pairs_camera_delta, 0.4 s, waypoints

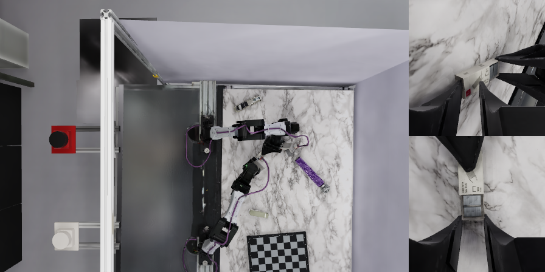R 270 148 1962, 51 -50 70, 73 69 -4, 28. L 328 88 1961, -9 81 58, -45 48 -75, 22. Camera 1995, -3 0 -100

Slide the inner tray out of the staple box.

R: position x=-7 y=+7 z=+2 rotation rx=-0.5 ry=-0.7 rz=-0.6 grip=-4 | L: position x=+0 y=-1 z=-2 rotation rx=+0.0 ry=+0.3 rz=+0.0 grip=-1
